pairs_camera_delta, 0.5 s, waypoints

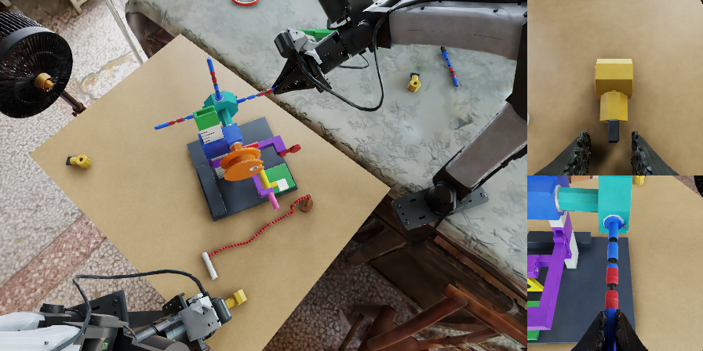R 30 -174 653, -81 46 37, -35 -88 33, 7. L -90 262 642, 62 -7 78, 48 82 -31, 28. Camera 709, -2 -37 -93

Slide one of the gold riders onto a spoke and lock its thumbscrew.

R: position x=+0 y=+0 z=+0 grip=-3 | L: position x=+5 y=+1 z=-3 rotation rx=-0.6 ry=+1.3 rz=+0.1 grip=-1
